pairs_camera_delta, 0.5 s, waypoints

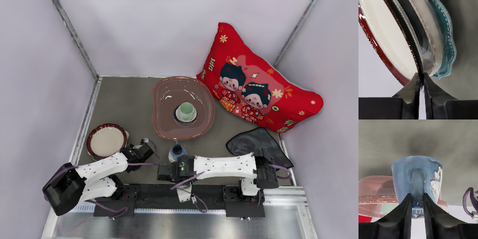R 4 204 846, -3 24 97, -98 19 -7, 15. L -314 175 937, -53 -18 83, 37 83 42, 5. Camera 977, 2 -50 -87

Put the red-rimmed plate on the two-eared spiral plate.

R: position x=-12 y=+1 z=-4 rotation rx=+0.5 ry=-2.6 rz=-0.3 grip=-15 | L: grip=-5
